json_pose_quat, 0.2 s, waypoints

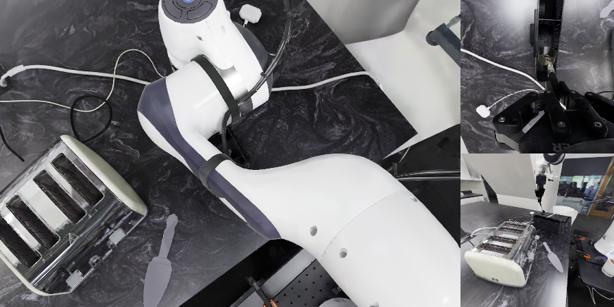R 580 -71 257, 2 -2 -100, 17 98 -1, 17. Camera 325 83 1029, 17 -15 -97, -65 -76 0
{"arm": {"position": [0.580, -0.071, 0.257], "rotation": [0.010, 0.087, 0.996, -0.007], "gripper": 0.017}}

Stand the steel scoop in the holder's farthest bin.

{"arm": {"position": [0.604, -0.076, 0.251], "rotation": [0.002, 0.103, 0.995, -0.002], "gripper": 0.000}}
